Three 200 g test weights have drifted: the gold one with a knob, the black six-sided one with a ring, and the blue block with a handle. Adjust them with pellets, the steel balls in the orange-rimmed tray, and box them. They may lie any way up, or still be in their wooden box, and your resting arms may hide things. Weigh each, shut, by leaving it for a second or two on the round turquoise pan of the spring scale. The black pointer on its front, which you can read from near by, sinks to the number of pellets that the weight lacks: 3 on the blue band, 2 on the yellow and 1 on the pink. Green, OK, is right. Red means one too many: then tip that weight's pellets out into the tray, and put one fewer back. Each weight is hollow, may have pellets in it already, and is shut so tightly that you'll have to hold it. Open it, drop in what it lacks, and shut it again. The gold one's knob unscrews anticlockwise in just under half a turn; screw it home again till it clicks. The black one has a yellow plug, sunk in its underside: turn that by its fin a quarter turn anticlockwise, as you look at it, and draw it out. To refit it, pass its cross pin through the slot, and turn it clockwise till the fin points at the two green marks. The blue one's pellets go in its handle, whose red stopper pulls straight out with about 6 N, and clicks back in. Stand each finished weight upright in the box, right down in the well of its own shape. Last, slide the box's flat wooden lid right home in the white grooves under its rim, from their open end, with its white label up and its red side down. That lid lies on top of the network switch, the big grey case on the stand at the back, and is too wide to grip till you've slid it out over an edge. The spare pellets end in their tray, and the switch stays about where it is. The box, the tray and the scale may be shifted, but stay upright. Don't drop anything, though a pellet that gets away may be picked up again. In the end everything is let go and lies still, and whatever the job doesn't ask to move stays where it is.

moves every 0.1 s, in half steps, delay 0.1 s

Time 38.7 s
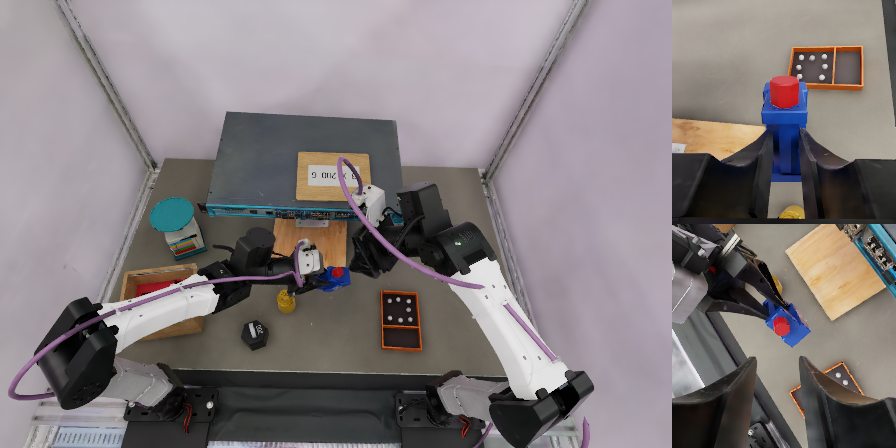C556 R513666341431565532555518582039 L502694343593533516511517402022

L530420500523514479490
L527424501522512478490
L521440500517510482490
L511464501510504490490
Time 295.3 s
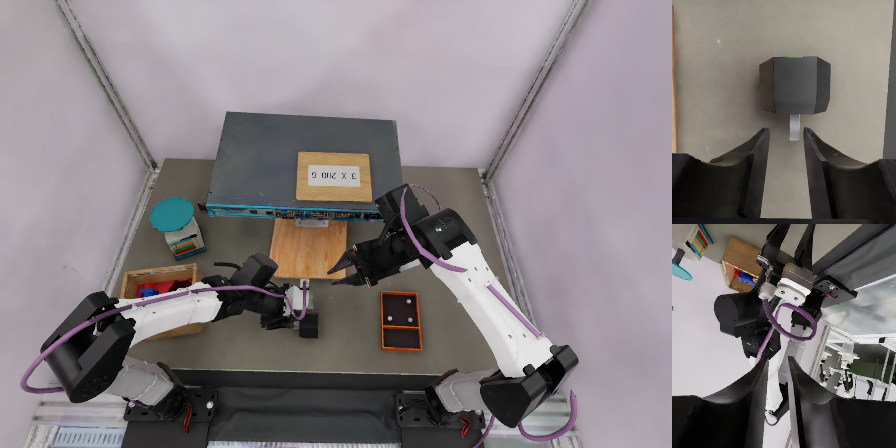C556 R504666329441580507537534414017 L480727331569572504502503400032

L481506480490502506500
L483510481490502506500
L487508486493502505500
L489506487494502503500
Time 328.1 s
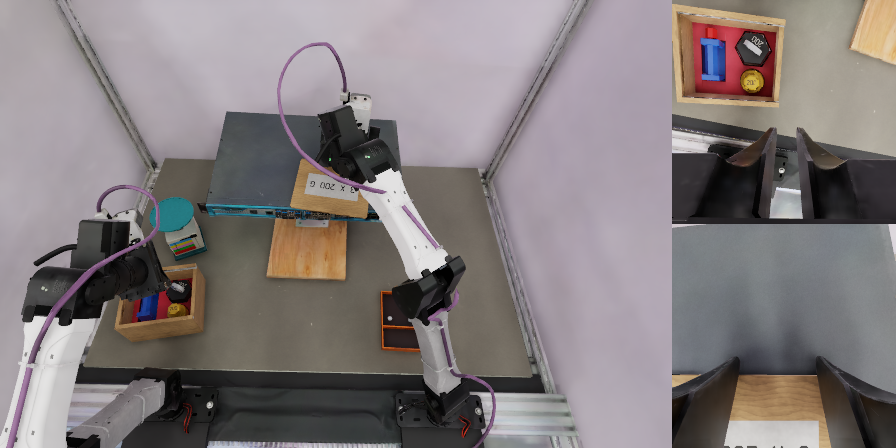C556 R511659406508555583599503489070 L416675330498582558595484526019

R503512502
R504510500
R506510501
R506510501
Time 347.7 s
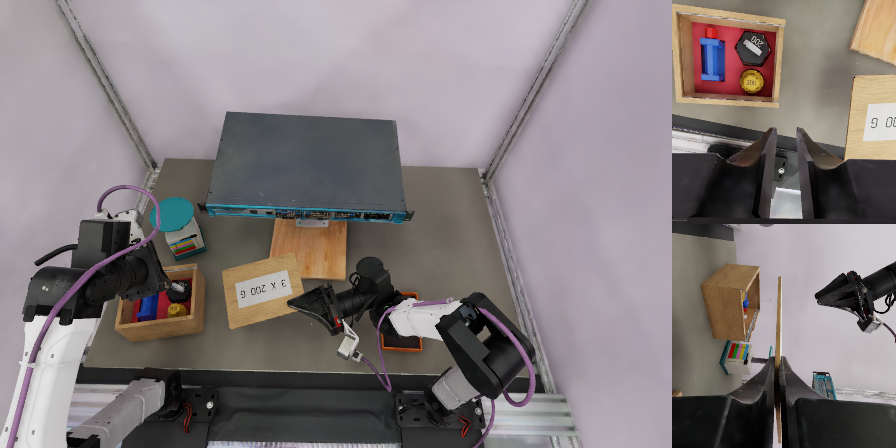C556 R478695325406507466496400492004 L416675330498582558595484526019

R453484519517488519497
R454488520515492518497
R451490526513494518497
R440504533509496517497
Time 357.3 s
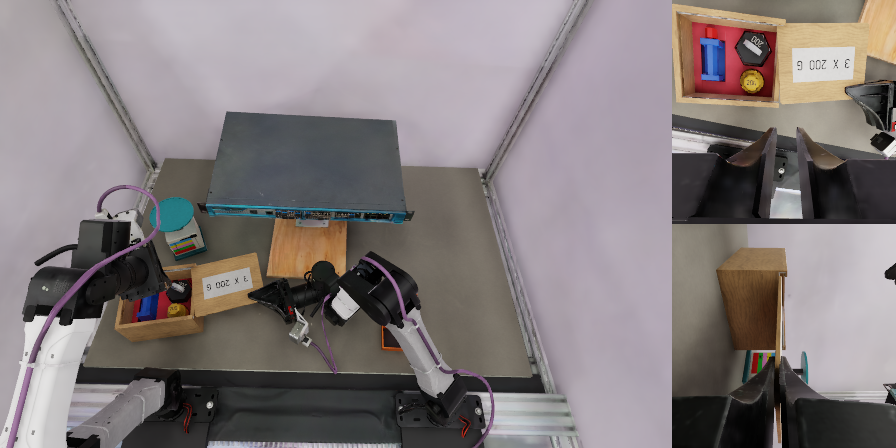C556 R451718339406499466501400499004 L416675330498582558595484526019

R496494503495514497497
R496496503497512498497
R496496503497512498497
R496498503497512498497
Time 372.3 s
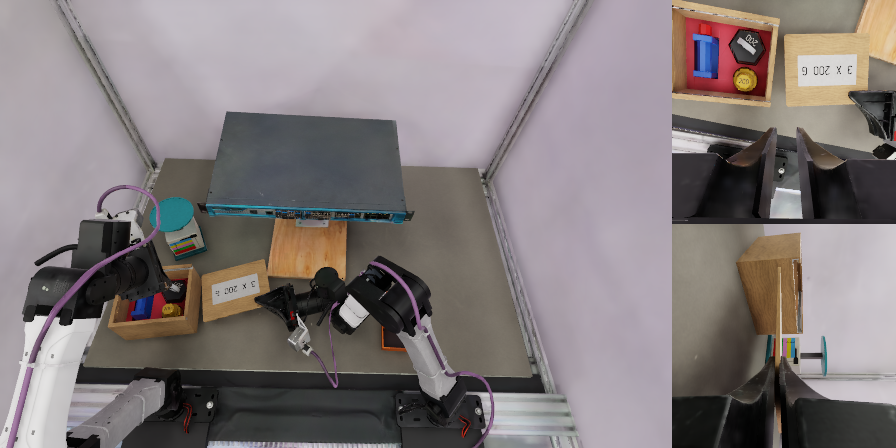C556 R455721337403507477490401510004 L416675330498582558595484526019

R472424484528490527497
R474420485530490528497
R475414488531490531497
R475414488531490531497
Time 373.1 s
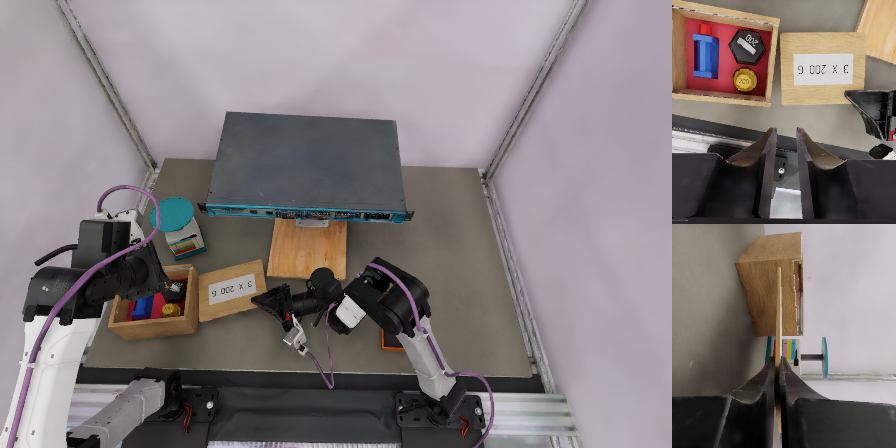C556 R453720337403507477491401508004 L416675330498582558595484526019

R496442491521494523497
R497446494521494521497
R497446494521494521497
R498452495517496519497
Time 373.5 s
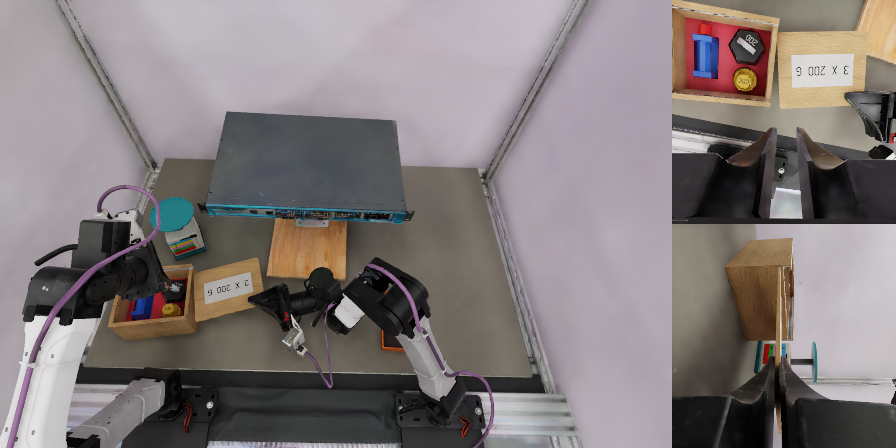C556 R452717336403505475494400505004 L416675330498582558595484526019

R498456495515496515497
R499464497511498513497
R500486504504502505497
R501516510495506497497
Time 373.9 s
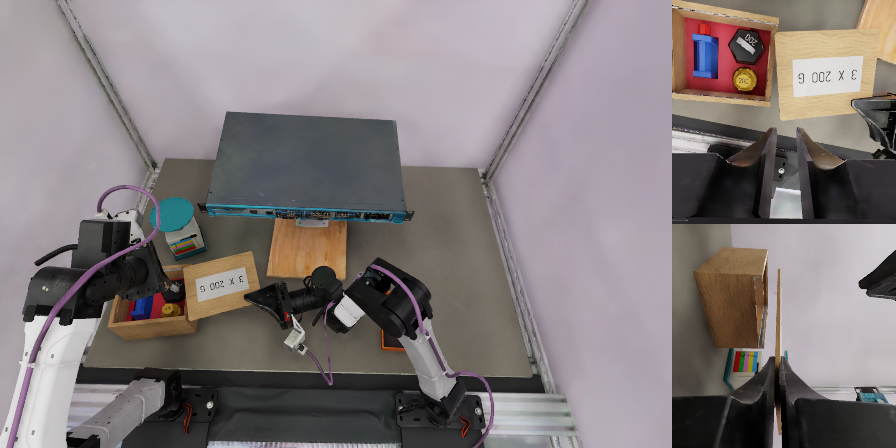C556 R451708334404497471505400494004 L416675330498582558595484526019

R502536513488508489497
R502538513488508489497
R503538511488506489497
R501536510488506489497
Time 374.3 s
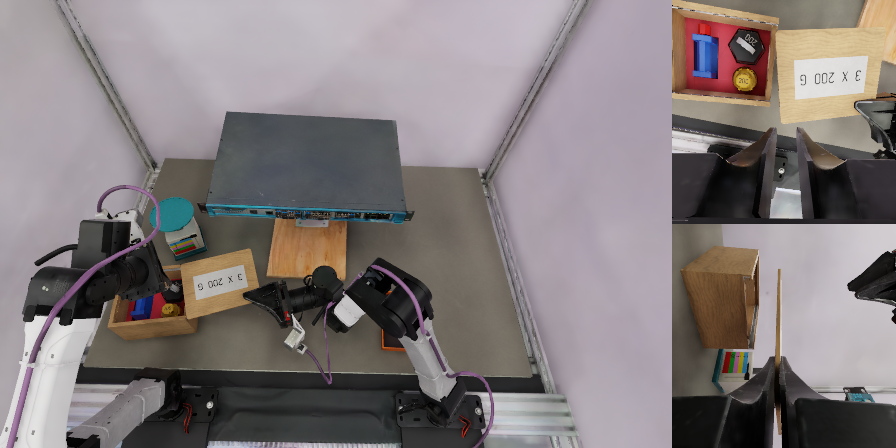C556 R451707334405496471507401492004 L416675330498582558595484526019

R502536508488504489497
R502532505490504490497
R503520502494502494497
R503508499
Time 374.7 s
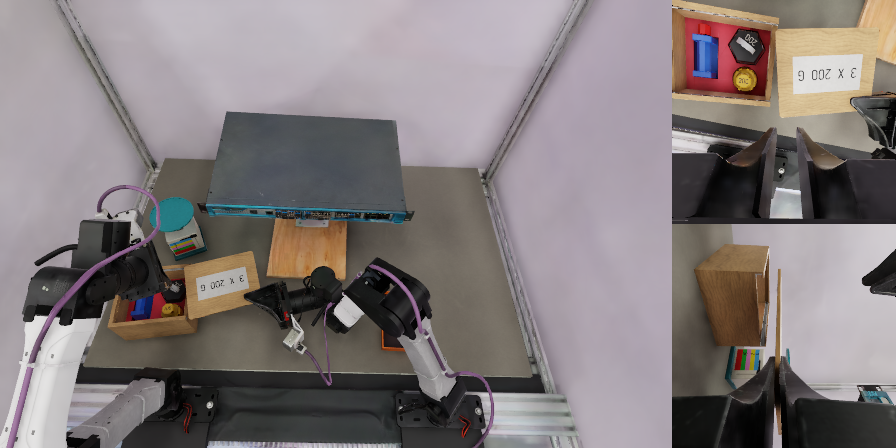C556 R451710335404499473502400496004 L416675330498582558595484526019

R504502497
R502500497
R502500497
R502508497
R501516498
R498520499
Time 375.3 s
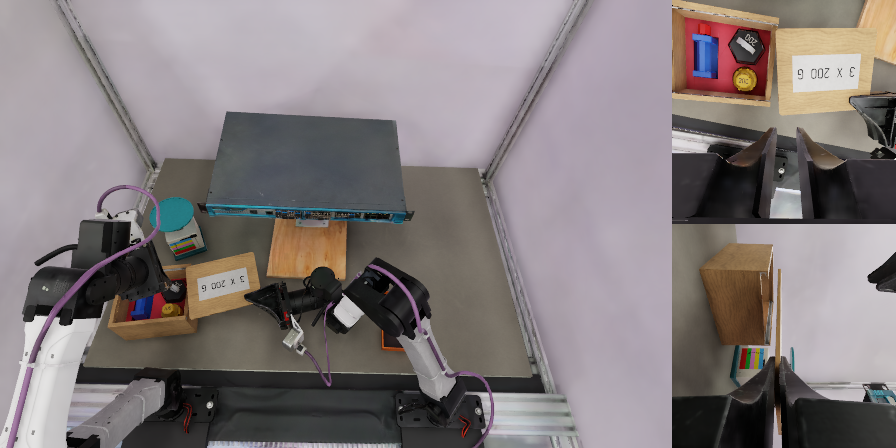C556 R451712335404500473501400498004 L416675330498582558595484526019

R496518500
R496510500504498505497
R494502503508498507497
R493496505507498508497
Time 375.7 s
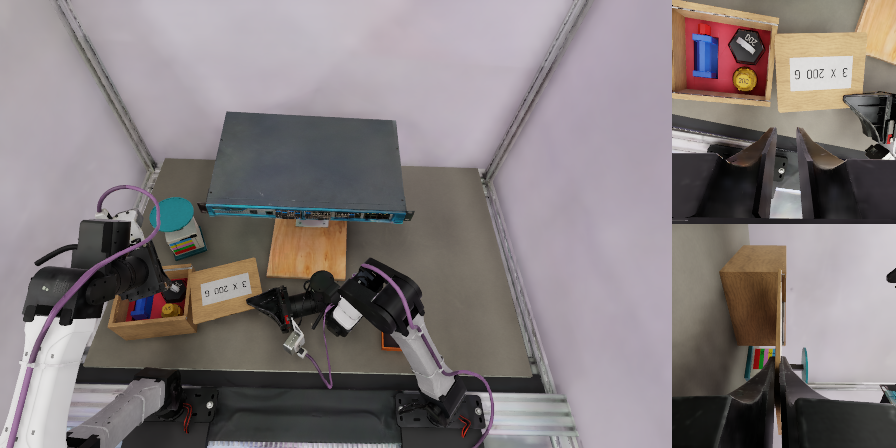C556 R451717335404501473499400499004 L416675330498582558595484526019

R491500504506496506497
R490502506504496505497
R490504506503496504497
R491502504
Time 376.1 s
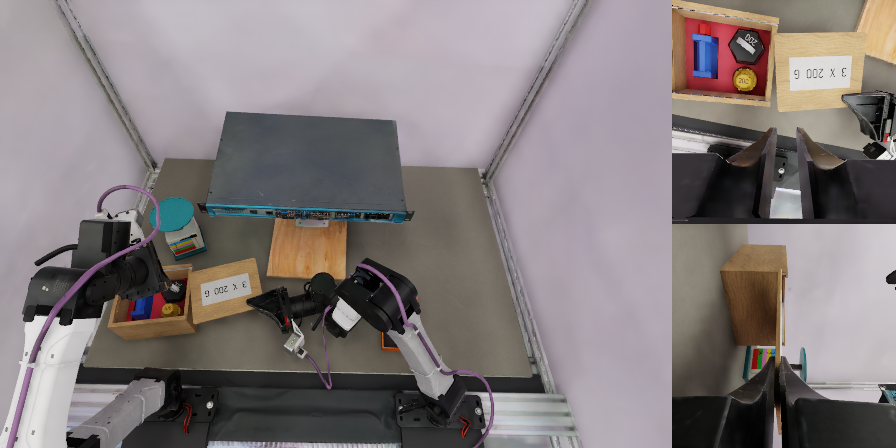C556 R451719335404500473501400497004 L416675330498582558595484526019

R492500502
R492498502
R492498502
R495498502
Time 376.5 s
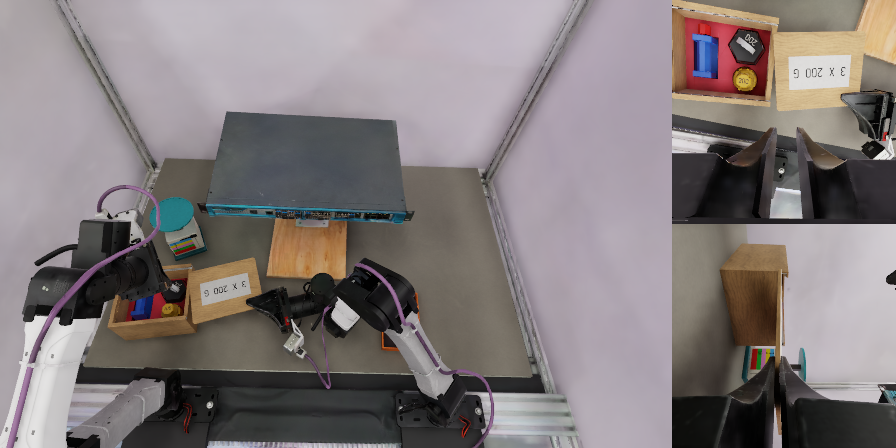C556 R451719335404499473502400497004 L416675330498582558595484526019

hold
hold
hold
hold
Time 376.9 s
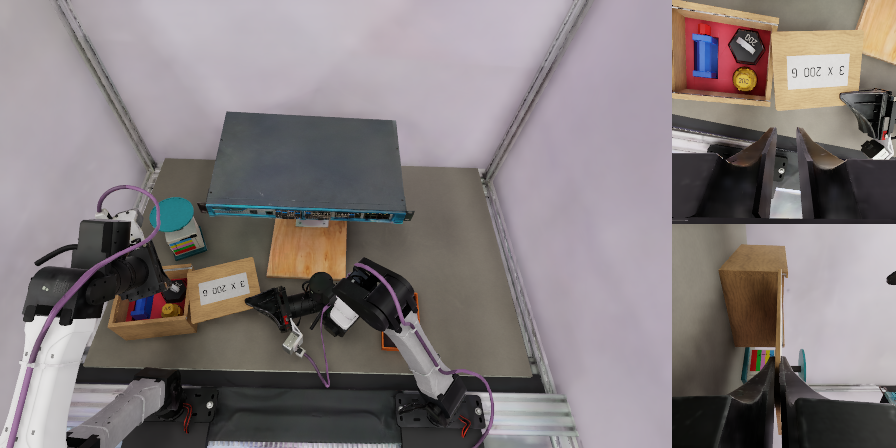C556 R450719335404499472502400497004 L416675330498582558595484526019

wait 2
R502500505
R500500512
R500500516
R500500521
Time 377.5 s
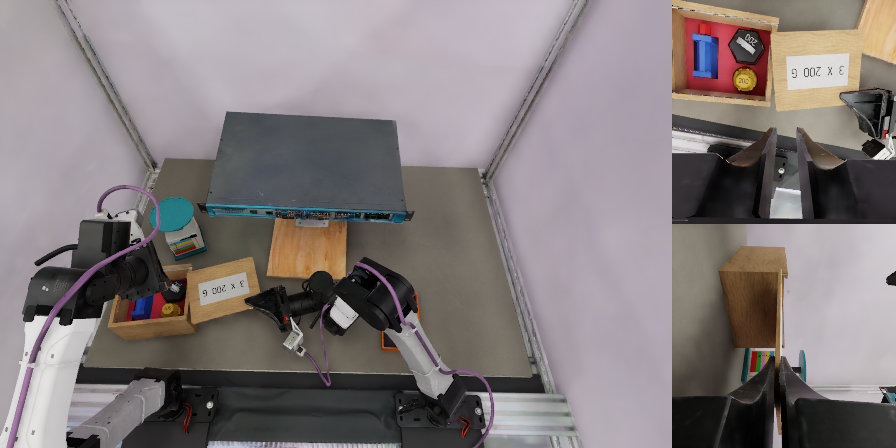C556 R450719336404499471502400497004 L416675330498582558595484526019

R501500523
R500500525
R500500525
R500500525
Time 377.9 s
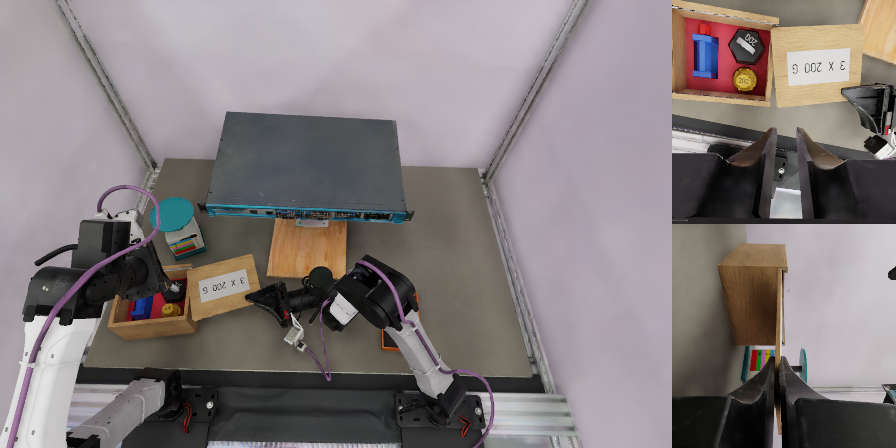C556 R450719338405499470502400498004 L416675330498582558595484526019

R501500519
R501500514
R501500510
R500500509
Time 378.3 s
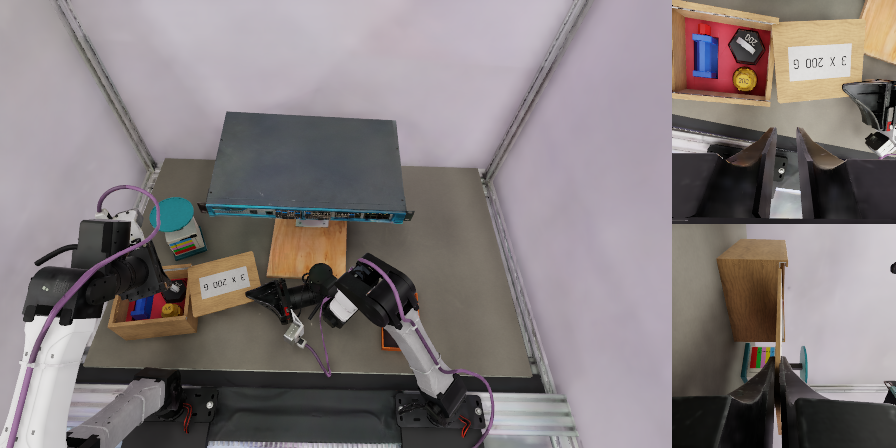C556 R450719340405499470502400498004 L416675330498582558595484526019

R500500509
R501500507
R501500507
R502500505
R500500504
R500500504
R500500504
R500500504
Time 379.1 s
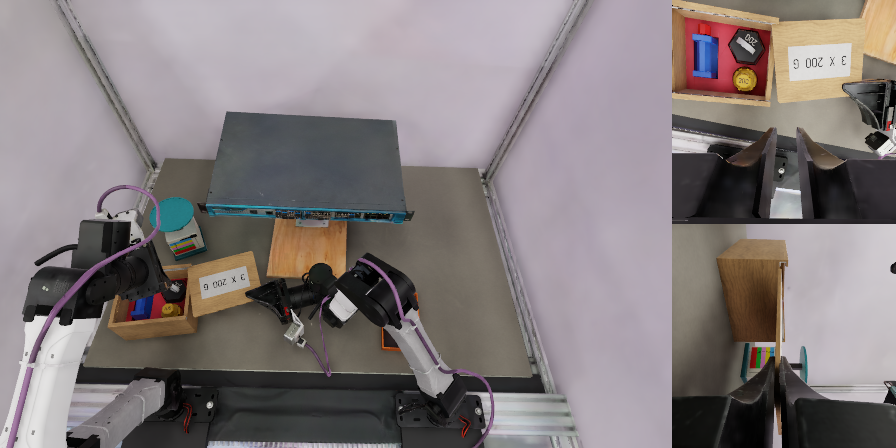C556 R450719340405499470502400497004 L416675330498582558595484526019

R500500504
R500500504
R500500504
R500500504
R500500504
R500500504
R500500504
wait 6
R497498501500504500497
R497496498498508499497
R493494496497510498497
R492492493494512499497
R490490492492514498497
R491490491490516497497
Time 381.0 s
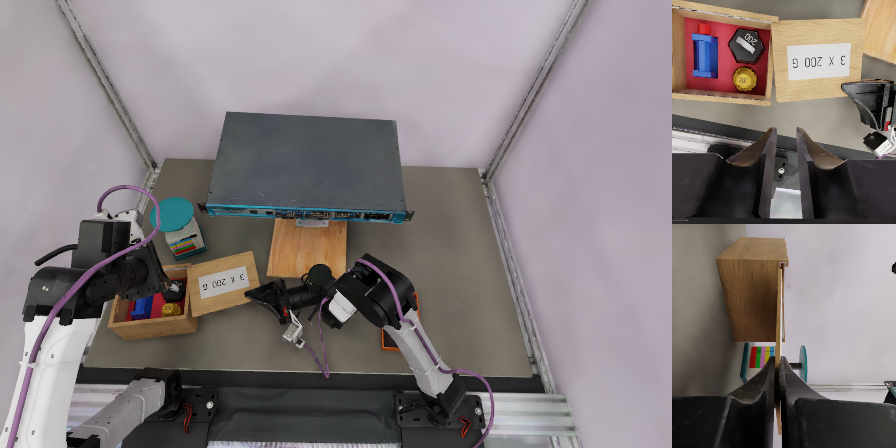C556 R449719340404499471502400497004 L416675330498582558595484526019

R492490489490516497497
R493490487490516497497
R492490489490516497497
R492490489490516497497
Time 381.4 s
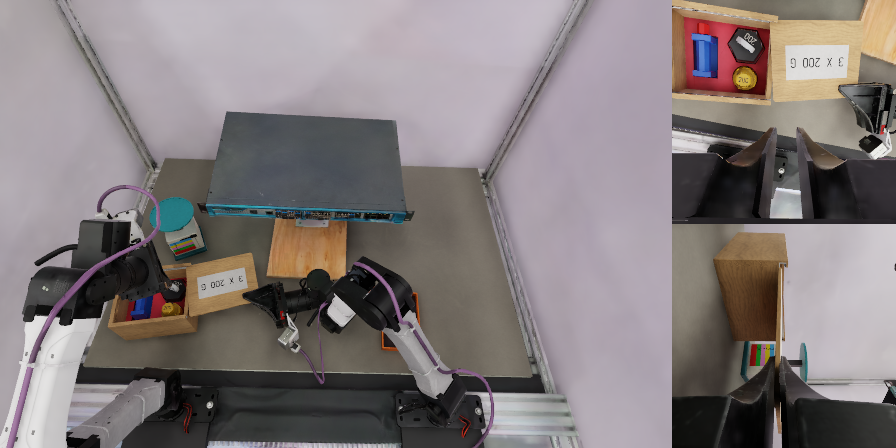C556 R448719339403498476502400498004 L416675330498582558595484526019

R495490493493514496497
R497492494495512497497
R499494493495508497497
R499494493497508498497
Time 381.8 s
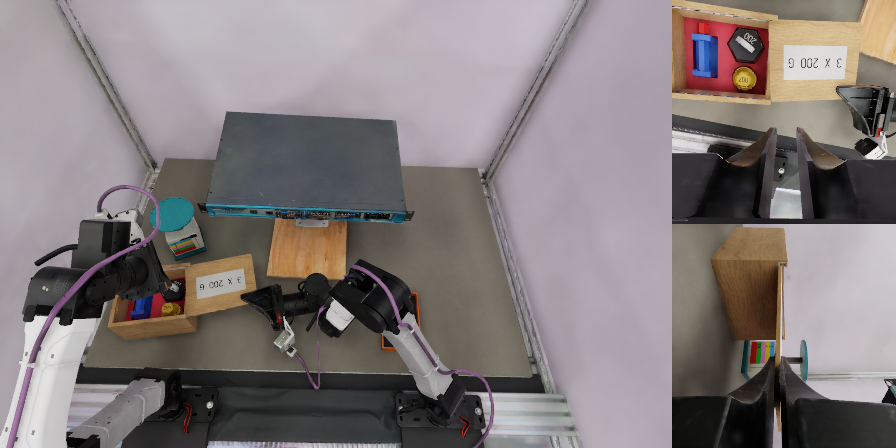C556 R447719338402498480502400498004 L416675330498582558595484526019

R499496493497508498497
R499496493497506496497
R498496492499506497497
R499498490
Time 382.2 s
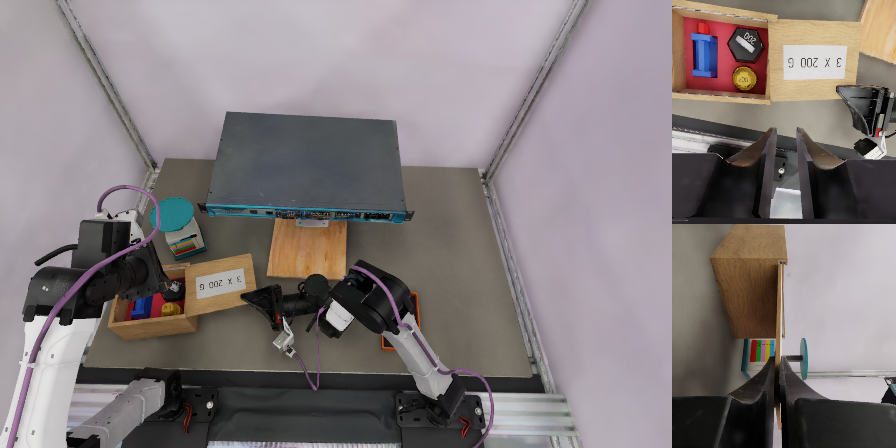C556 R447719338402498481502400498004 L416675330498582558595484526019

R499498490
R498500487
R494498485499506497497
R492498482499506497497
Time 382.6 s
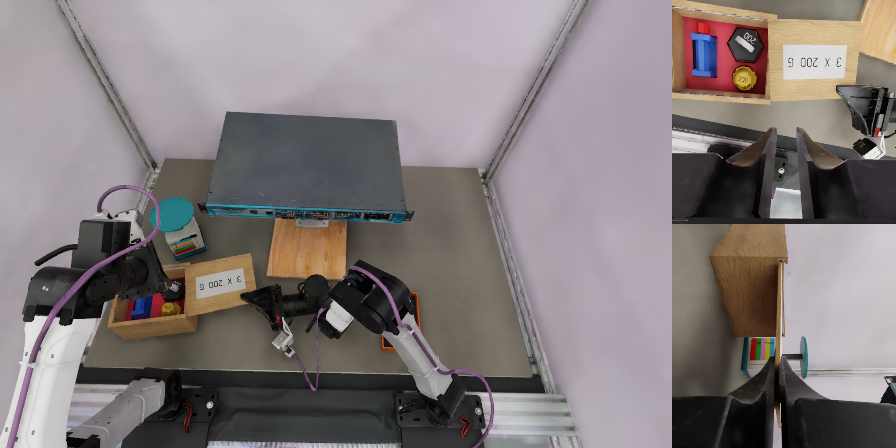C556 R447719338402498483502400498004 L416675330498582558595484526019

R488496480499506497497
R487496474497504498497
R486496472497504498497
R485494469
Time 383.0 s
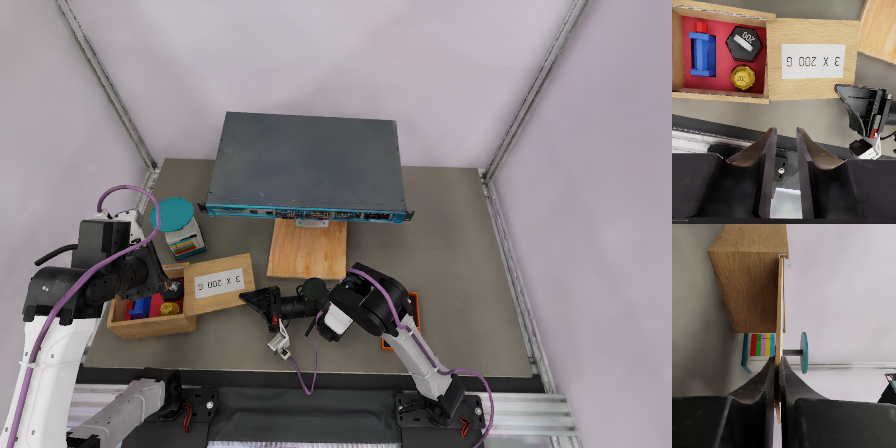C556 R446719339401498488502400498004 L416675330498582558595484526019

R484494466497500498497
R484494463497500498497
R487494465
R490494465497494498497
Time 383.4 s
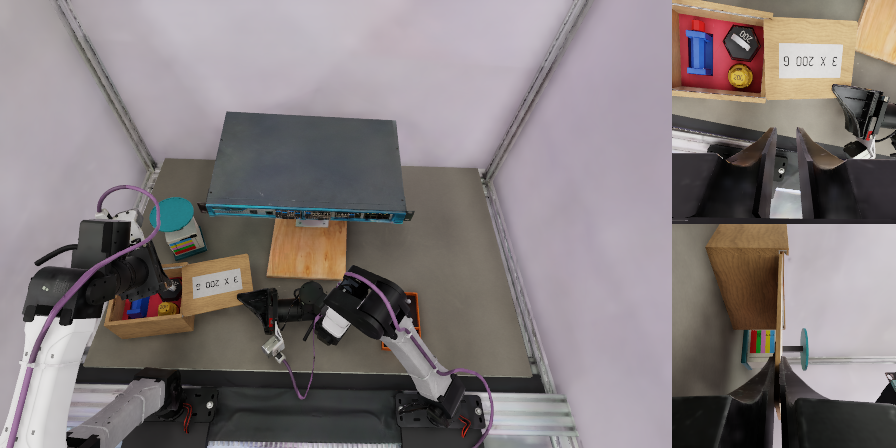C556 R444719338400498492502400498004 L416675330498582558595484526019

R493494467497492498497
R495494468497490496497
R495494468497490496497
R495494468497490496497
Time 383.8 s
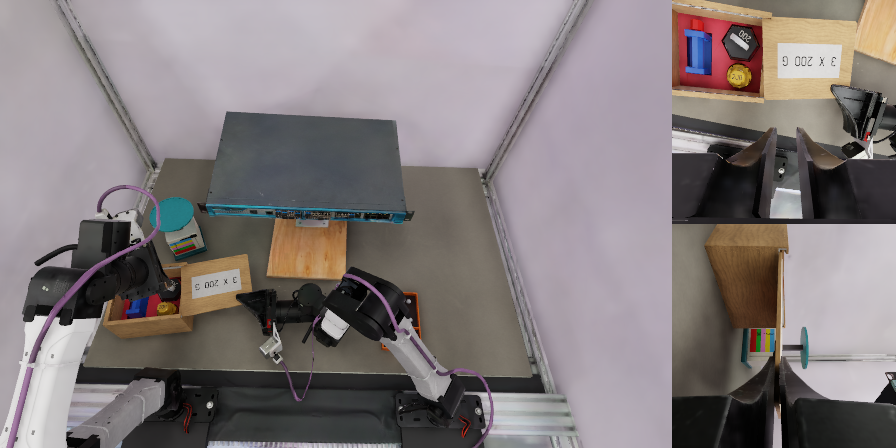C556 R444719338400498494502400498004 L416675330498582558595484526019

R495496468497488498497
R494498469498488499497
R494498474498488499497
R496498475498488499497
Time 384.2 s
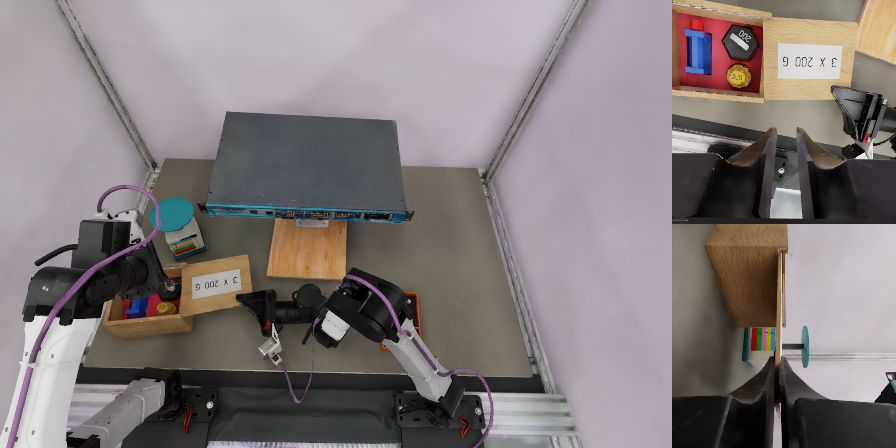C556 R444718338400499495501400499004 L416675330498582558595484526019

R496498475497488501497
R495500477499488502497
R498502483499492502497
R499502486500492500497
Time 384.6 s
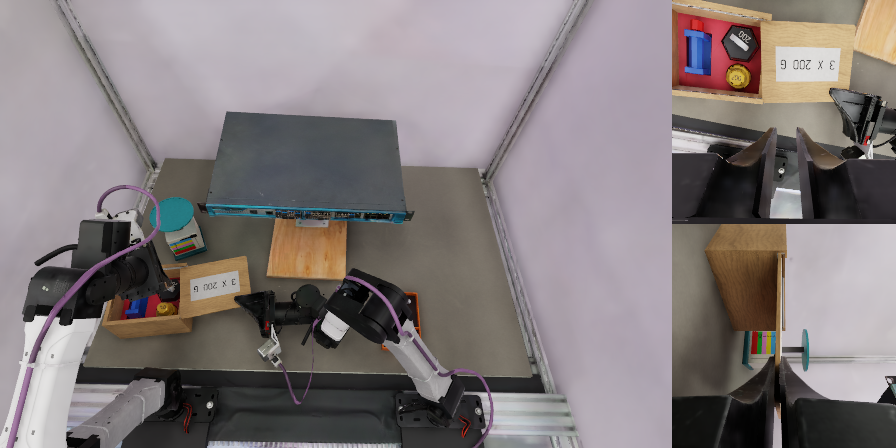C556 R443718336400500494500400500004 L416675330498582558595484526019

R499502486500492500497
R501502487500492500497
R501502487500492500497
R500502488500492500497
R499502490500494500497
R499502493
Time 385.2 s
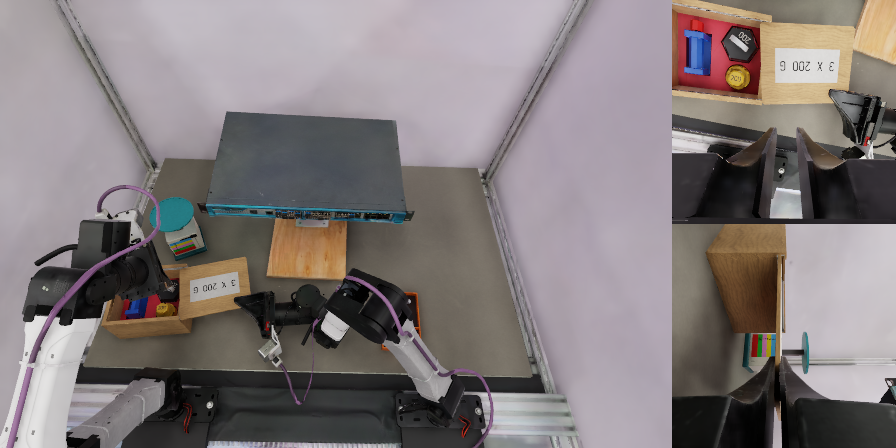C556 R443718335400500492500400500004 L416675330498582558595484526019

hold
R500500509
R501500514502508501497
R501500514502508501497
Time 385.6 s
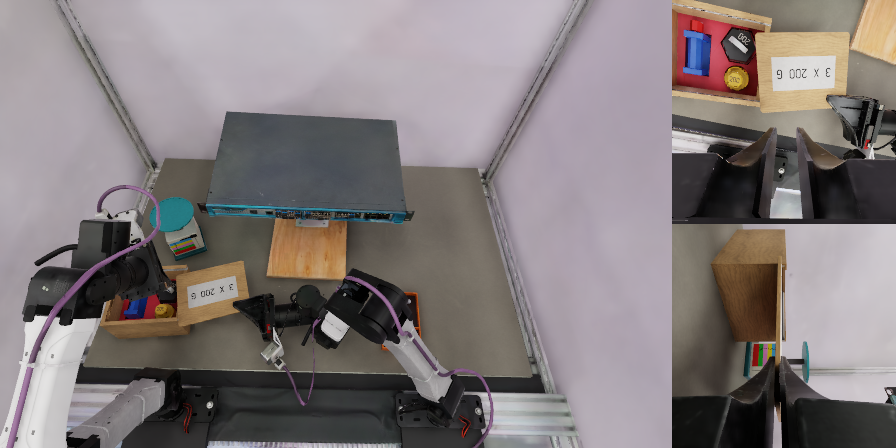C556 R443718333401500487500400500004 L416675330498582558595484526019

R501500514502508501497
R511500513502508501497
R523502513500506500497
R534502509
R540502515500504500497
R544500520
R545498525
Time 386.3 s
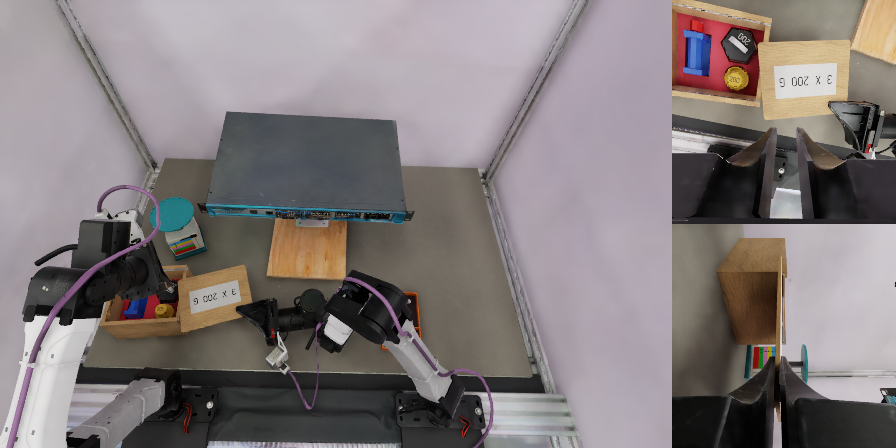C556 R445718330401499484501400499004 L416675330498582558595484526019

R549498527497506498497
R549498532497506498497
R538498535497508498497
R527498538497510498497
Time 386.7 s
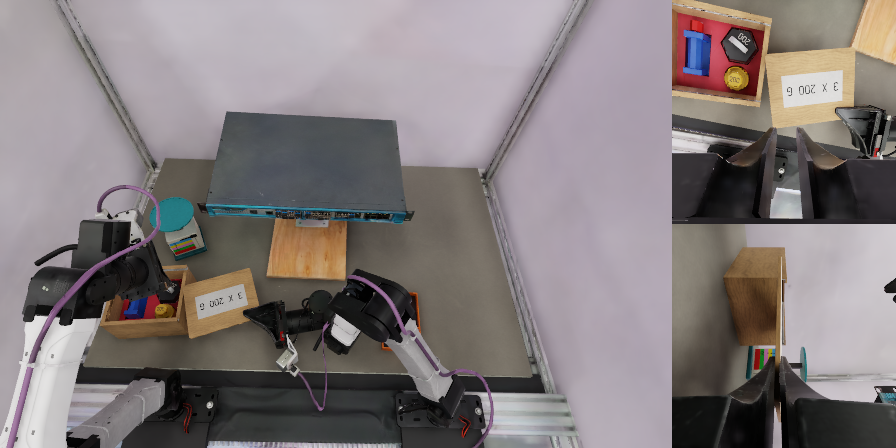C556 R450719328402499481501400500004 L416675330498582558595484526019

R518494537498512499497
R512484541501514503497
R507472541504518505497
R503458540506518506497
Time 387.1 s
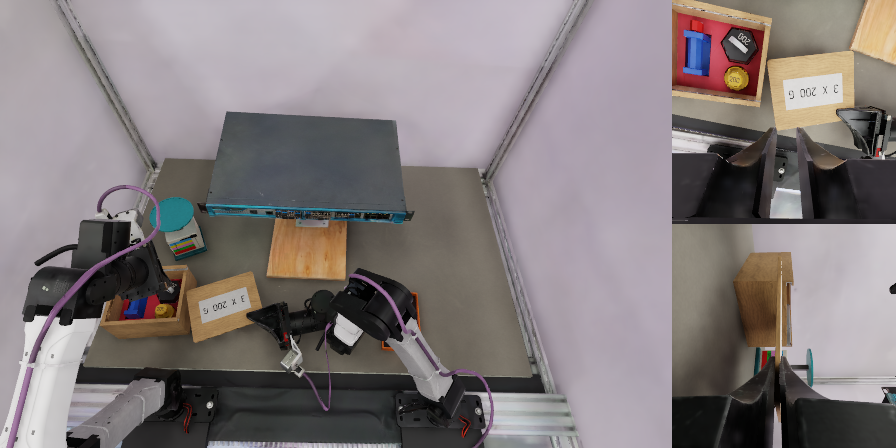C556 R452720327402501479499400502004 L416675330498582558595484526019

R498448536509518505497
R492440530510518506497
R488448530510518506497
R484464528509518505497
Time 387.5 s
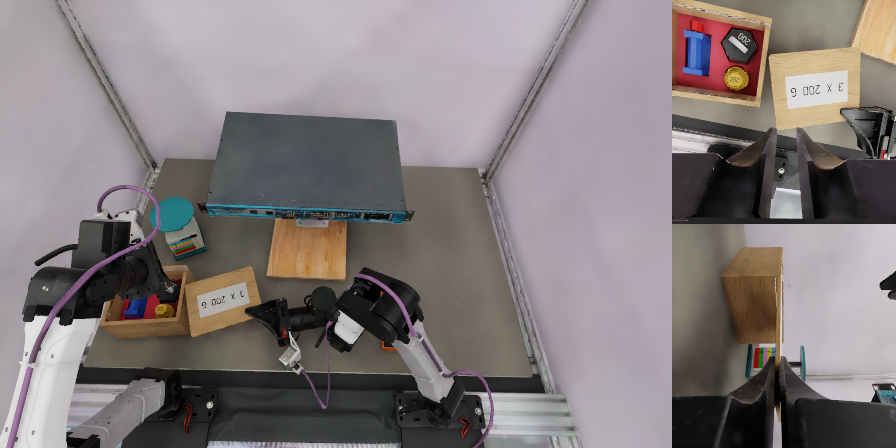C556 R451715328402500481500400501004 L416675330498582558595484526019

R482478524508516502497
R481480526507516504497
R478474531509514505497
R474468534510514508497
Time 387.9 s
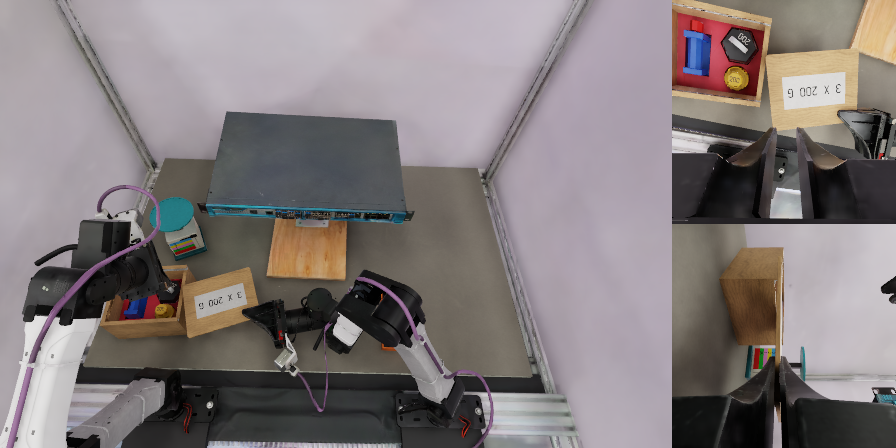C556 R450716327402502482498400501004 L416675330498582558595484526019

R478468536510514508497
R483470534510514508497
R489474533510514508497
R491474534510514508497
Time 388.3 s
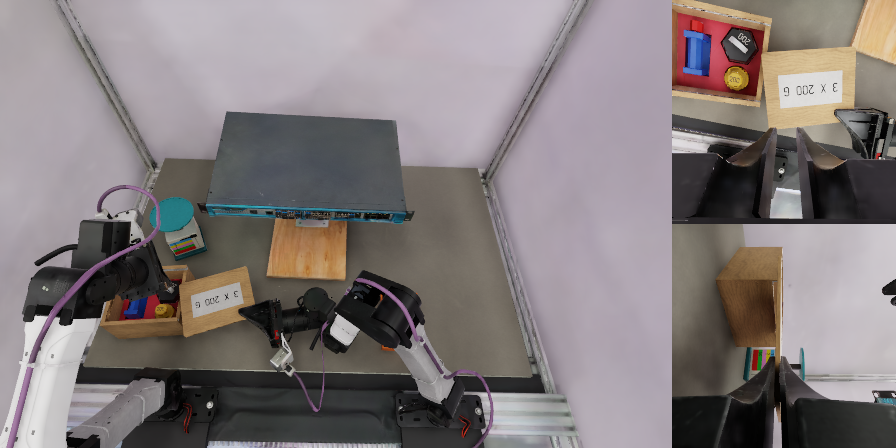C556 R448715327402502482498400501004 L416675330498582558595484526019

R491472532510512508497
R491472532510512508497
R492474527508510507497
R497482521506508506497
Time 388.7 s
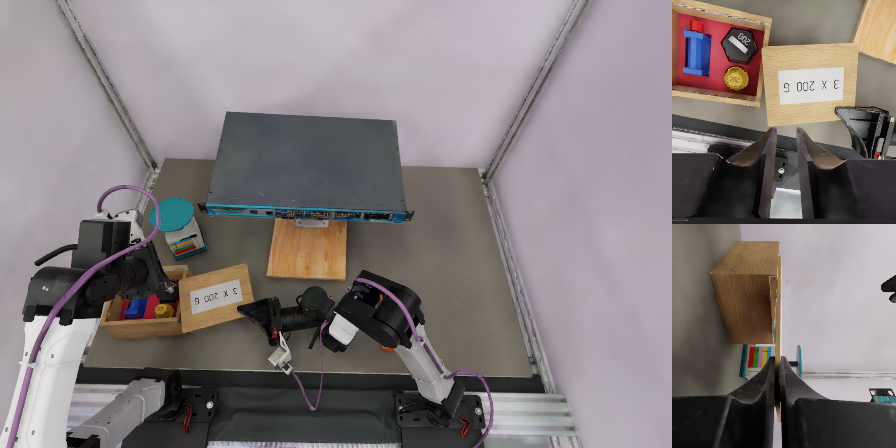C556 R447714329401501485500400499004 L416675330498582558595484526019

R501490514503506504497
R502492508
R501494503
R500494500
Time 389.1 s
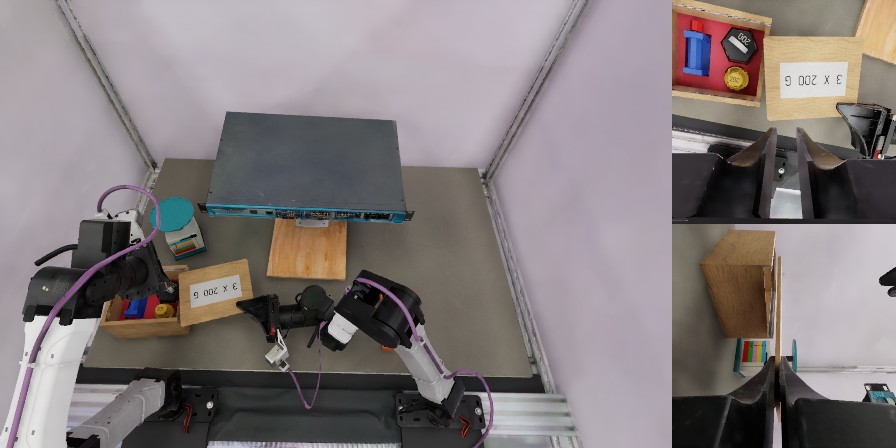C556 R446713331401500488501400497004 L416675330498582558595484526019

R501494498
R501494498
R501494498
R501494498
R501494498
R501496498
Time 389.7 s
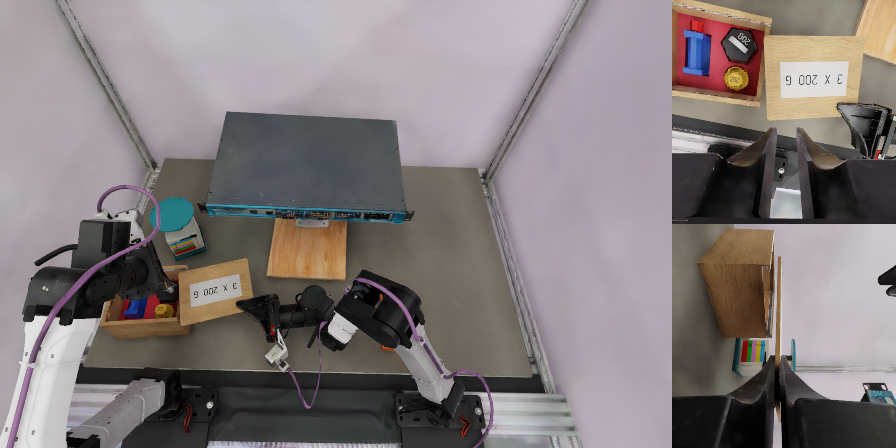C556 R446712331401499488501400497004 L416675330498582558595484526019

hold
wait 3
R497506501500502500497
R496512503500504500497
R494518503500508500497
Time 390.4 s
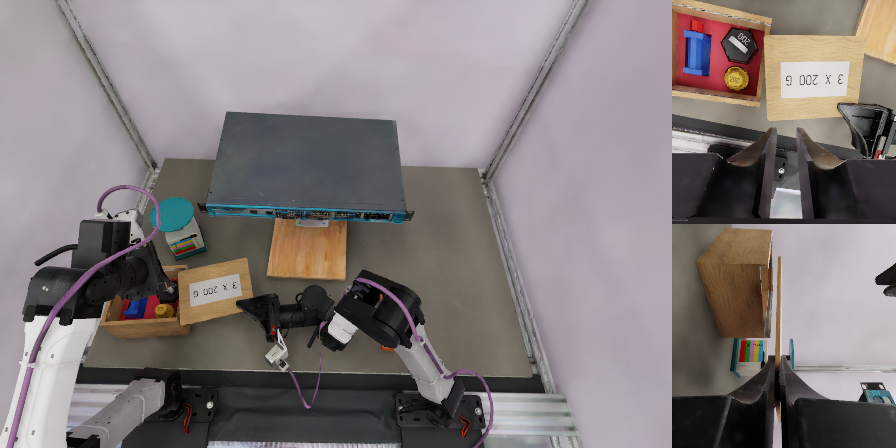C556 R446712331401498488502400496004 L416675330498582558595484526019

R494524506500510500497
R493534505499510497497
R492544502497510496497
R492546502497508494497
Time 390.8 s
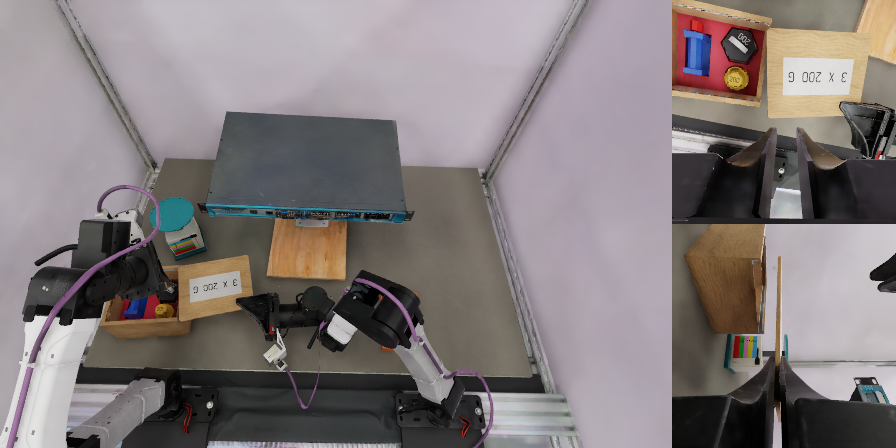C556 R446711332400496491504400495004 L416675330498582558595484526019

R492544502498506495497
R494540503497504496497
R494542503
R495546502
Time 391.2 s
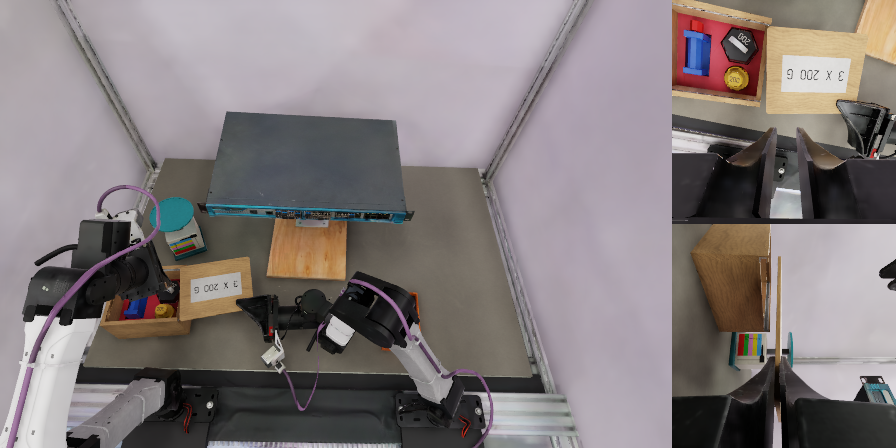C556 R446713332400496493504400495004 L416675330498582558595484526019

R496542503
R497534501
R497528501
R497526501
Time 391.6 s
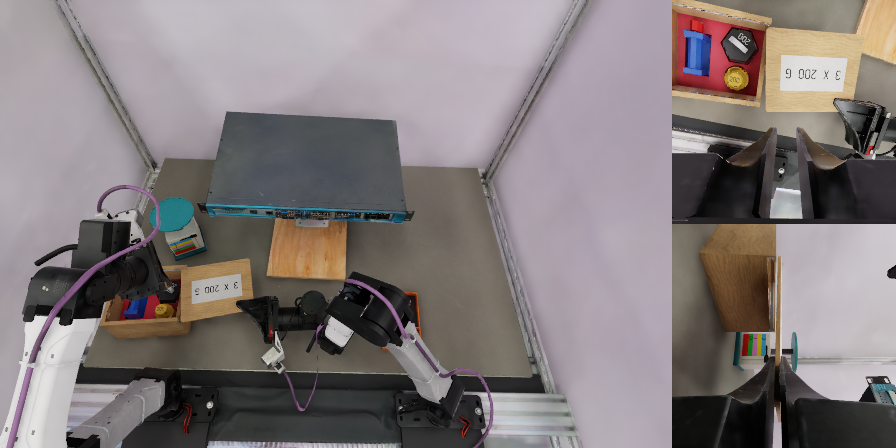C556 R445715332400497493504400495004 L416675330498582558595484526019

R497528501
R497528501
R497528501
R498518499
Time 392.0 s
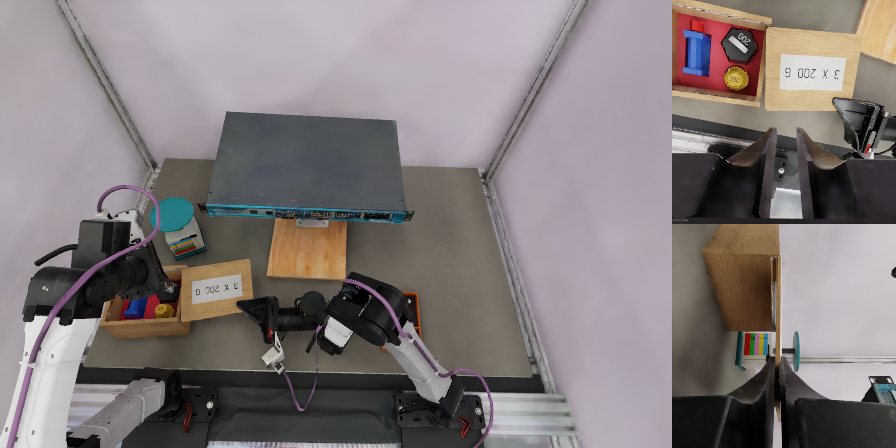C556 R445717333400498494503400496004 L416675330498582558595484526019

R498504499
hold
hold
hold
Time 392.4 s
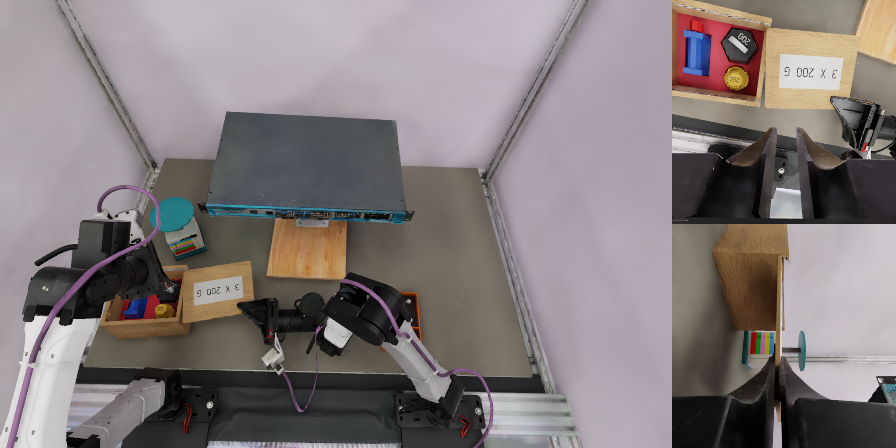C556 R445719333400499495502400496004 L416675330498582558595484526019

R498498503
R498498508
R498498512
R499502513499498497497
R502508517
R502510517497496494497
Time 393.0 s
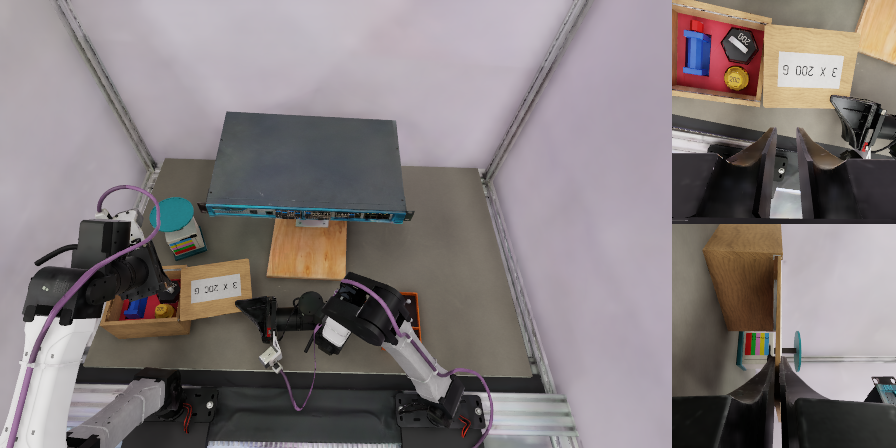C556 R444717333400497495504400495004 L416675330498582558595484526019

R504514514497496494497
R505518512495496493497
R505518507495496493497
R504520505495496493497
